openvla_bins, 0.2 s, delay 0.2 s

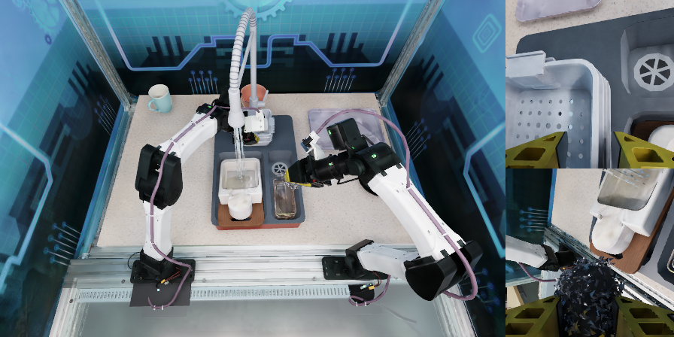R 106 29 752, -78 27 57, 62 19 76, 31. L 11 -120 982, 63 17 76, 3 97 -24, 31. Camera 940, -1 -50 -86

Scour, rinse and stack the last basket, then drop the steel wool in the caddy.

128 128 128 128 128 128 1 128 128 128 128 128 128 88
